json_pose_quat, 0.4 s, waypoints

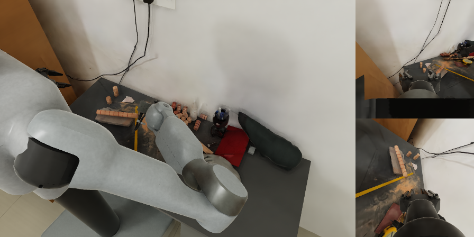R 455 -22 84, 46 54 -71, 81 7 58, 30. L 296 338 206, 78 -20 -60, -26 -97 -2, 89. Camera -48 -505 898, 51 35 -79, 57 -82 0
{"right": {"position": [0.455, -0.022, 0.084], "rotation": [0.021, 0.564, 0.731, 0.382], "gripper": 0.030}, "left": {"position": [0.296, 0.338, 0.206], "rotation": [0.052, 0.885, -0.121, 0.447], "gripper": 0.089}}

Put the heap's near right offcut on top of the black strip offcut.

{"right": {"position": [0.472, -0.111, 0.080], "rotation": [-0.085, 0.824, 0.418, 0.372], "gripper": 0.029}}
